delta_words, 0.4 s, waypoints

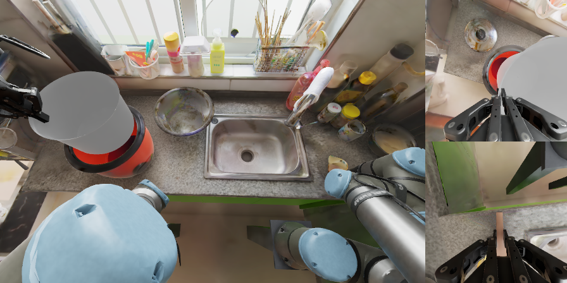R 513 712 139, 0 100 -1, -99 0 13, 18. L -472 385 257, 8 100 2, 94 -8 32, 6. Camera 917, -1 90 43, 100 1 0

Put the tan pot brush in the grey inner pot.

R left 63 up 59 away 23 ccw 26 close 18 L right 162 up 1 away 7 ccw 5 tipright 1 close 6
